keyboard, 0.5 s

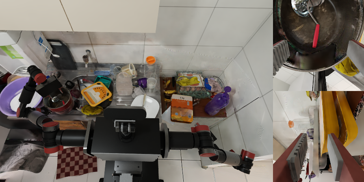R 492 1234 369, -50 1 86, -1 100 -1, 24. L -562 996 517, 0 100 0, 76 0 65, 70. Camera 1321, 1 88 48, 100 -1 0

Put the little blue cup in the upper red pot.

R> x1 L> d54 f7 w53 i2 l7
